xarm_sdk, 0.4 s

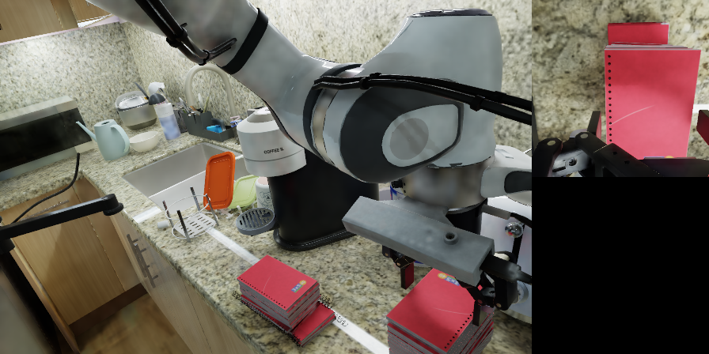R 627 -161 117, -1 1 -100, -2 100 1, 88. Camera 302 -333 498, 48 76 -43, 77 -60 -20
arm.set_servo_cartesian([627.4, -161.0, 117.1, 179.6, -0.5, -178.9])
arm.set_gripper_position(847)

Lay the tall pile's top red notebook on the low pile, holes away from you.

arm.set_servo_cartesian([628.3, -160.4, 115.8, 179.9, -0.3, -179.0])
arm.set_gripper_position(640)
